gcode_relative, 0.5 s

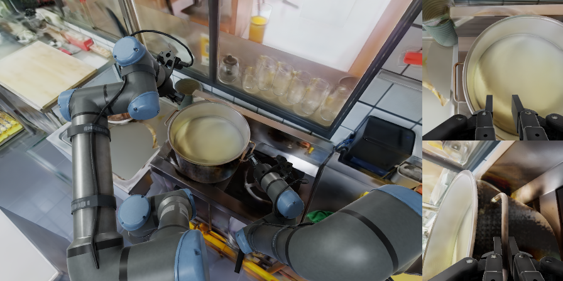R 432 71 196, 59 69 -41, 7 -55 -83, 9. L 369 371 414, 45 0 -89, 0 -100 0, 22. Camera -88 -62 1006, 50 31 -81, 53 -85 0

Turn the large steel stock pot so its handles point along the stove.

T1 G91 G1 X-4.8 Y-0.3 Z0.0 A-0.1 B0.0 C-1.1 S0.0
T2 G91 G1 X0.0 Y0.0 Z0.0 A0.0 B0.0 C0.0 S21.8
